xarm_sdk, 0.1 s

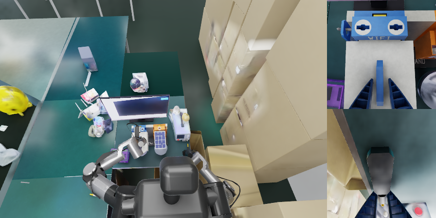R 423 -201 13, 54 -2 -84, 4 100 0, 14. L 448 194 211, 55 0 -83, 2 -100 1, 24. Camera -94 36 1450, 55 -3 -83, -5 -100 0
right.set_servo_cartesian([423.5, -201.2, 13.3, 179.9, 32.9, 177.5])
right.set_gripper_position(121)
left.set_servo_cartesian([447.8, 194.2, 211.2, 179.2, -33.5, 1.8])
left.set_gripper_position(199)

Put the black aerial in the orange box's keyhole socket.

right.set_servo_cartesian([424.4, -201.4, 15.9, 179.8, 32.9, 177.5])
right.set_gripper_position(0)
left.set_servo_cartesian([447.9, 194.1, 211.2, 179.3, -33.5, 1.7])
left.set_gripper_position(200)
